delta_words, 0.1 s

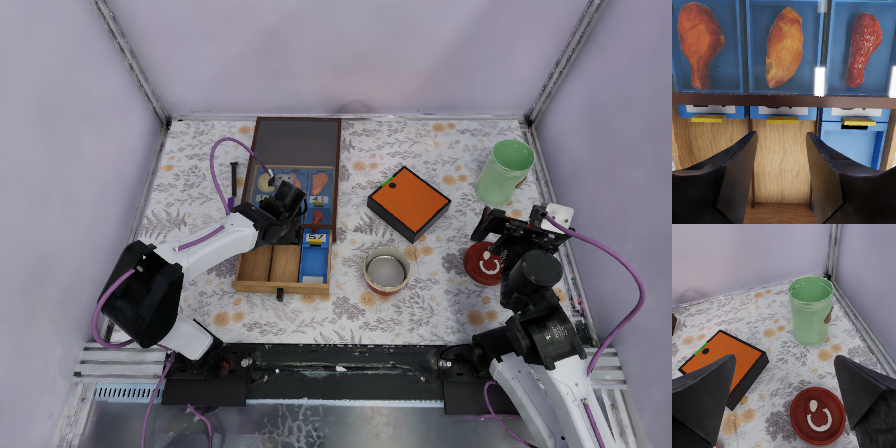R 321 675 395, 23 3 97, 97 10 -24, 87. L -146 882 470, 1 83 55, 100 1 -3, 44. Camera 966, -2 87 49, 100 2 0

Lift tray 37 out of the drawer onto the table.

R right 0 L right 2 up 2 away 2 tipaway 1 open 1
